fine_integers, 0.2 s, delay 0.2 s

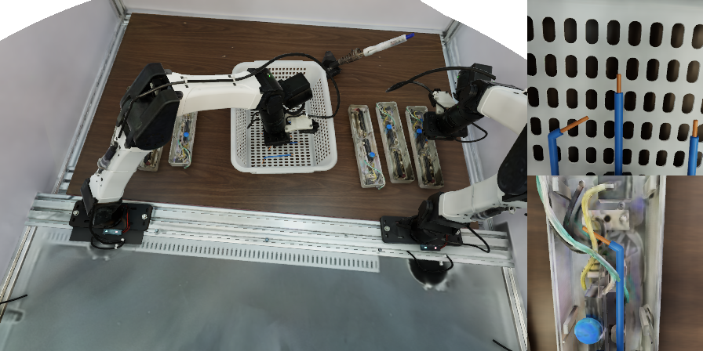R 268 -448 42, 21 0 -98, 1 -100 0, 14. L 237 -29 20, 3 -19 -98, -99 -12 0, 3. Camera -201 4 776, 40 1 -92, 5 -100 1
26822,-44825,4165,31205,238,3388,1430,23676,-2888,2006,22522,-19998,2161,281

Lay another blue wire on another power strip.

26936,-44242,6507,31165,625,3373,1413,23489,-2062,5738,22968,-19483,2094,0
